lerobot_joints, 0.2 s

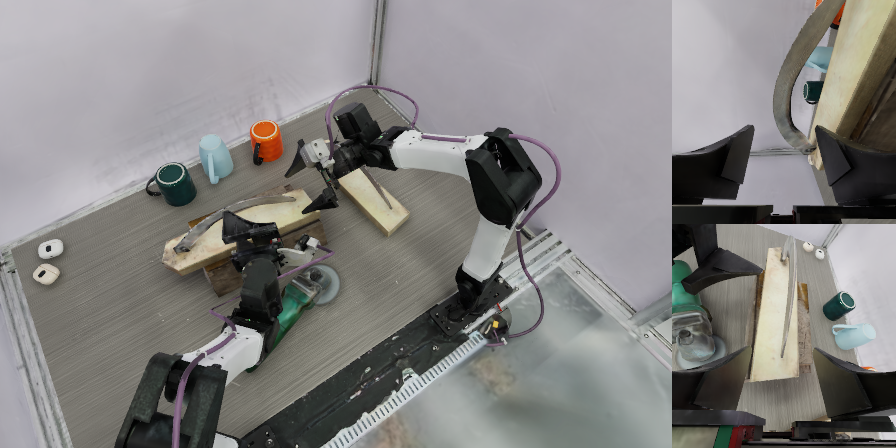R joints 13 95 64 -9 -59 -55, 376 -85 191, 20 93 -32, 94 -9 32, 88. L joints -49 86 32 50 -27 82, 345 73 211, 93 -37 -7, -10 -7 -99, 83. Camera -163 177 969, 45 -31 -84, -56 -83 0
{"right_j1.pos": 12.8, "right_j2.pos": 94.8, "right_j3.pos": 64.3, "right_j4.pos": -8.8, "right_j5.pos": -58.7, "right_j6.pos": -54.9, "right_grip.pos": 100, "left_j1.pos": -48.7, "left_j2.pos": 86.3, "left_j3.pos": 31.7, "left_j4.pos": 50.1, "left_j5.pos": -27.5, "left_j6.pos": 82.3, "left_grip.pos": 94}

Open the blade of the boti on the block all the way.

{"right_j1.pos": 13.1, "right_j2.pos": 95.1, "right_j3.pos": 63.8, "right_j4.pos": -14.4, "right_j5.pos": -56.5, "right_j6.pos": -55.2, "right_grip.pos": 100, "left_j1.pos": -48.5, "left_j2.pos": 87.2, "left_j3.pos": 32.0, "left_j4.pos": 52.5, "left_j5.pos": -28.8, "left_j6.pos": 82.7, "left_grip.pos": 93}
